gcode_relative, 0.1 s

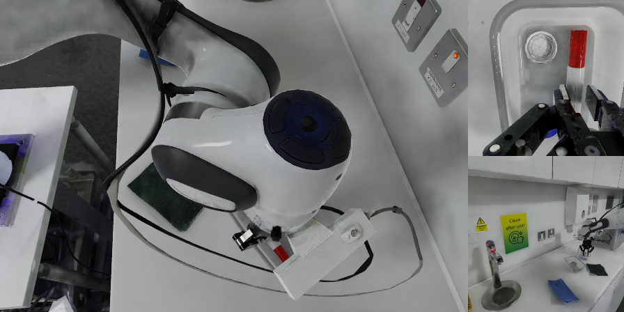R 663 -223 25, 0 -1 -100, -85 -52 0, 26. Camera 598 -340 555, 3 45 -89, 100 -7 0

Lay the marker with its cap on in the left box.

G91 G1 X0.0 Y0.0 Z0.0 A-0.1 B0.3 C-0.1 S0.0
